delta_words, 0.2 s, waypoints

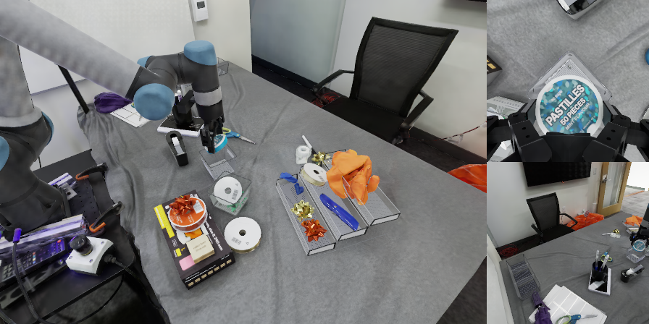R -118 498 636, 0 100 0, 25 0 97, 74. Camera 624, -4 68 73, 100 6 0

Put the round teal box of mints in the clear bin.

R down 43 cw 1 close 40
